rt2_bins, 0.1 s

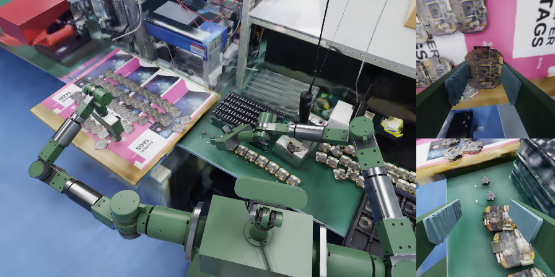R 510 199 60, 35 62 -70, 81 -57 -10, 68. L 397 647 86, 1 -5 -100, -47 -88 4, 43. Camera -264 66 1119, 58 14 -80, 23 -97 0

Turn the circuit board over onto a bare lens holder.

0 119 136 142 136 153 119 55 136 110 137 109 120 127 165
